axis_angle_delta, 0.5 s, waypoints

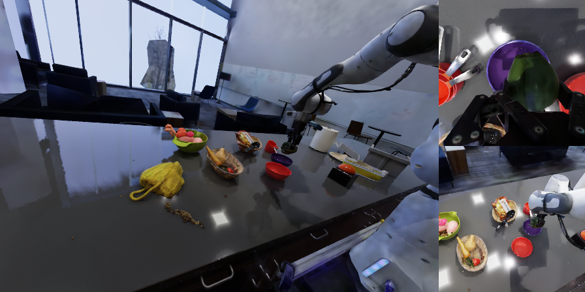R 571 -236 136, -1 -1 -100, -85 53 0, 64. Camera -10 592 425, 79 -47 -40, -41 -88 22

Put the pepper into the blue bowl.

position: 1.2 -0.1 -0.7; rotation: 0.80 -0.44 0.40 1.2; gripper: 2.4
